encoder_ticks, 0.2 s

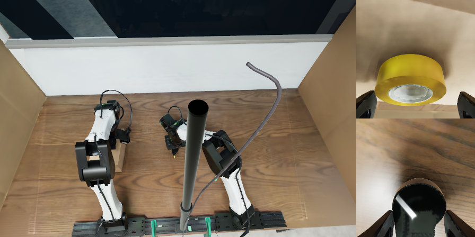R joints 35 125 90 -44 4 26, 375 8 31, 19 5 -98, 18 -98 -2, 48. L joints 4 112 90 -74 -22 83, 341 335 130, -11 38 -92, -98 -18 5, 71. Camera -119 28 1008, 56 -4 -83, -5 -100 1
2451,3474,3077,1547,2093,2344,48,2090,3320,3076,1204,1798,2995,71

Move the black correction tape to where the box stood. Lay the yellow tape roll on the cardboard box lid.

2453,3490,3071,1550,2102,2350,57,2082,3259,3102,1140,1790,2980,79
